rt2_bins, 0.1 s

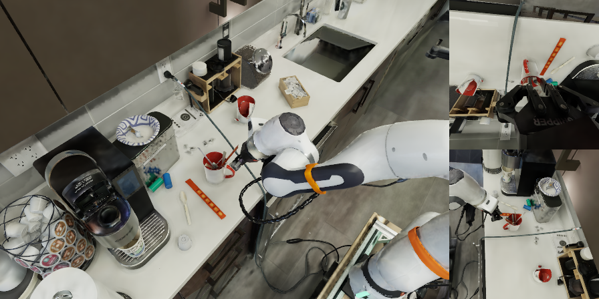R 568 80 182, 47 6 -88, -11 99 2, 29. Camera 187 525 999, 43 -44 -79, -72 -69 -1

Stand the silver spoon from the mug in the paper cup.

0 128 128 128 128 128 128 171
